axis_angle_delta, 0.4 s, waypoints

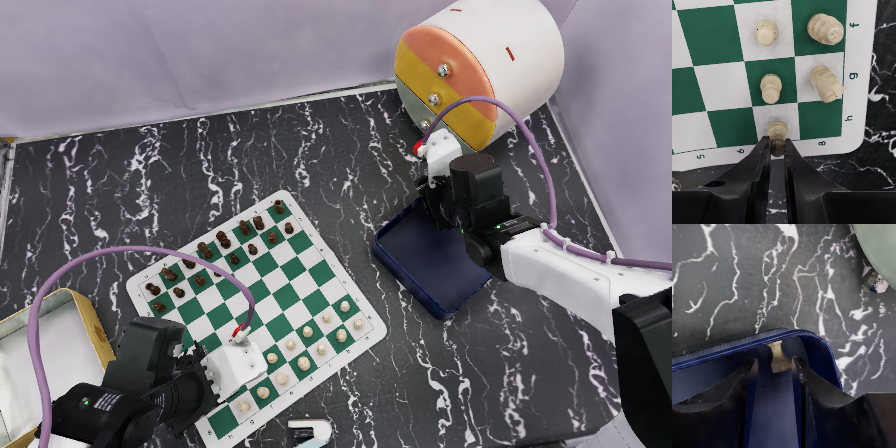R 463 -242 46, 76 7 -65, 27 -94 21, 26. L 201 184 48, 10 -39 -92, -94 -34 4, 10. Camera 144 2 754, 39 -7 -92, -18 -98 0

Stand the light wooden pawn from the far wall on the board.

right position: -0.2 -0.6 0.0; rotation: 0.50 -0.81 -0.31 1.6; gripper: 2.6
left position: 0.2 0.2 -0.7; rotation: 0.70 -0.38 0.61 1.8; gripper: 0.0
